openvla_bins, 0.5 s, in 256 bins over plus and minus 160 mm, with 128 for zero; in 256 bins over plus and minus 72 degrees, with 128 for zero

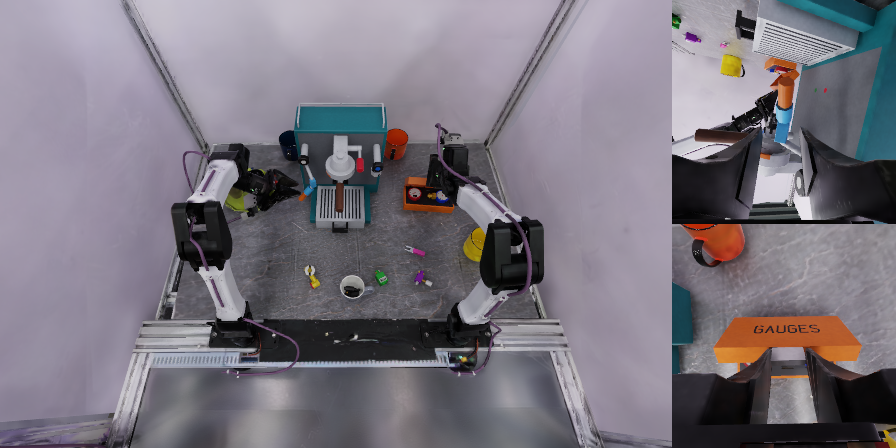R 327 -152 1020, 8 -39 92, 100 6 -6, 36. L -128 -104 957, 75 27 60, -23 -74 63, 38. Camera 951, -1 -50 -87

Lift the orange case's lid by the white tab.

129 100 141 117 127 129 93 128 128 128 128 128 128 118
